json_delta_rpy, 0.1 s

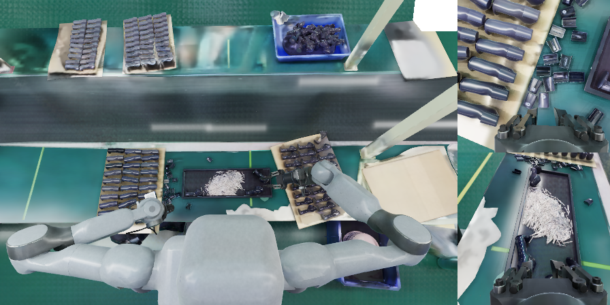R 342 -197 84, 2 70 -72, 98 12 14, 30. L 221 272 61, 17 6 -98, 36 -93 0, 28. Camera 74 -41 1285, 33 1 -94, 0 -100 -1

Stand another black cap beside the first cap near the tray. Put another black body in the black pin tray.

{"right": {"position": {"x": -23.4, "y": -40.3, "z": -4.6}, "rotation": {"roll": -3.7, "pitch": 0.5, "yaw": 1.5}, "grip": 0.35}, "left": {"grip": 0.30}}
